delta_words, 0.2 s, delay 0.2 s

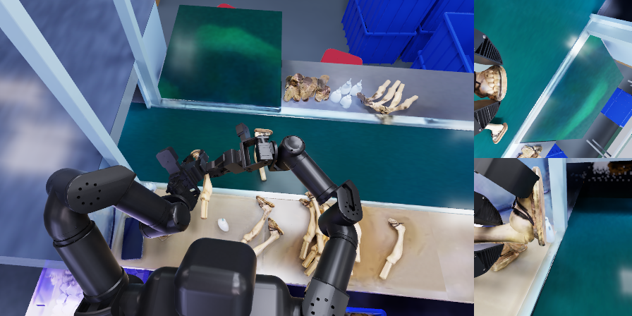R -93 973 461, -82 56 -8, 56 83 5, 21. L -127 933 505, 9 54 84, 87 -45 19, 43. Camera 1158, 1 88 47, 100 -2 0

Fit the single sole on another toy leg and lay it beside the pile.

R right 4 up 1 away 10 cw 2 close 21 L right 5 down 2 away 9 cw 2 open 15
